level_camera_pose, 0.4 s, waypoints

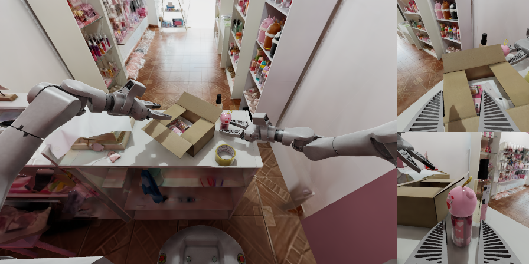R 141 582 572, -81 31 50, 53 -1 85, 74. L -157 475 559, 56 62 54, 65 7 -76, 81. Base. Head 0 48. Camera 624, 0 74 68, 100 0 0
R535646393419531550553499585074 L461619390556562554565507424081 B500500500 E500500

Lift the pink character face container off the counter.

R533648394419531550553500585075 L461619390556562554565507424082 E500499
